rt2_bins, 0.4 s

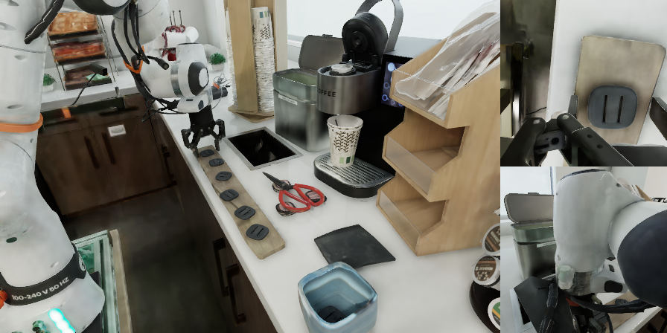R 430 376 17, 0 0 -100, 99 10 0, 68. Camera 206 -551 478, 32 81 -49, 91 -42 -9

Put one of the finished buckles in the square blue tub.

0 128 128 136 128 128 128 170
